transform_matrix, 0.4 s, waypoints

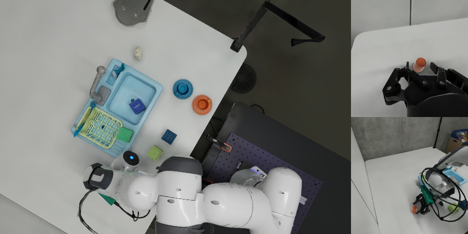R 542 344 39, 19 69 -70, 96 -27 -1, 75. Camera 391 -66 1319, 1 -4 -100, -88 -48 1
matrix: 0.196 0.963 0.187 0.542 0.670 -0.271 0.691 0.344 0.716 -0.010 -0.698 0.039; gripper: 0.075

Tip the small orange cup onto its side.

matrix: 0.190 0.963 0.191 0.543 0.669 -0.269 0.692 0.344 0.718 -0.004 -0.696 0.031; gripper: 0.021
